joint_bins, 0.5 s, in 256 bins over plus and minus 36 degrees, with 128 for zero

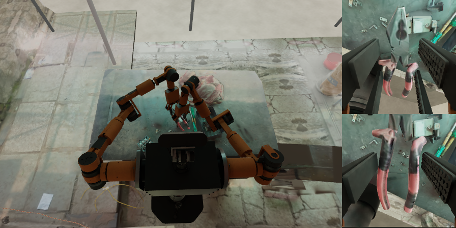R joints 158 -107 -115 -74 32 137 20, 381 -25 189, -4 6 -100, 49 -87 -7, 56. L joints -154 -105 155 -58 -72 103 -99, 435 6 188, -33 -11 -94, 50 -86 -7, 50. Camera -156 39 1322, 46 0 -89, -3 -100 -1

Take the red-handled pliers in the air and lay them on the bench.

128 128 128 128 128 128 128 52 128 128 128 128 128 128 128 0
